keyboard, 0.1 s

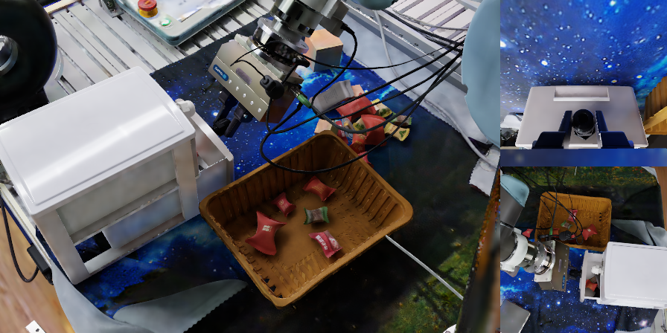R -37 648 585, -50 79 -35, 58 0 -82, 25. Camera 724, 1 79 61, 100 -1 0

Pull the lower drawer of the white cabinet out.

> d15 w11 x9
